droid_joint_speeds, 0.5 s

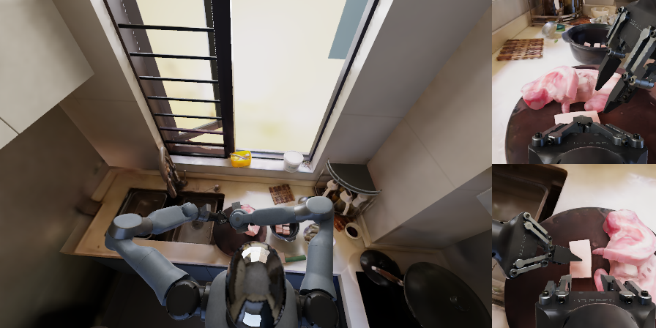R joints -147 -78 105 105 154 -8 71, 417 95 312, 32 10 -94, 30 -95 0, 44. L joints 143 31 -74 -95 -65 -13 33, 445 117 280, 15 -80 -57, -98 -18 0, 0. Camera -56 25 1433, 64 4 -76, 8 -100 2

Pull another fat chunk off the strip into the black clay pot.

[-0.10, -0.03, 0.00, -0.05, -0.08, 0.00, 0.01, 0.57, 0.00, 0.00, 0.00, 0.00, 0.00, 0.00, 0.00, 1.00]
